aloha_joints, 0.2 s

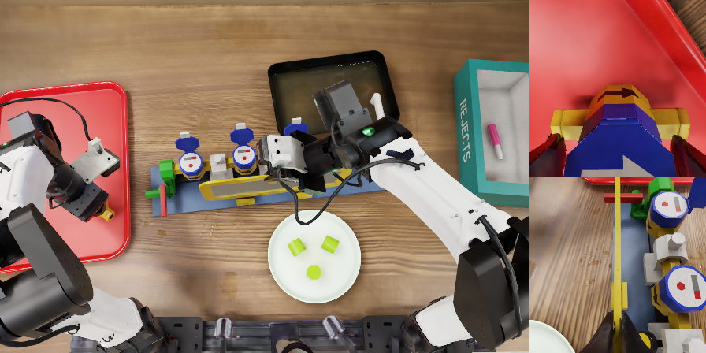R joints 26 96 66 -38 -44 -60, 270 23 154, -7 75 -66, 99 11 1, 4. L joints 27 100 61 -52 -1 63, 256 383 53, 0 0 -100, -56 -83 0, 64. Camera 24 35 906, 31 0 -95, -1 -100 0
[0.471, 1.737, 1.060, -0.901, -0.009, 1.105, 0.68, 0.462, 1.673, 1.152, -0.655, -0.771, -1.044, 0.04]

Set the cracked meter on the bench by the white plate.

[0.467, 1.749, 1.062, -0.901, -0.012, 1.101, 0.68, 0.463, 1.691, 1.157, -0.658, -0.764, -1.039, 0.00]
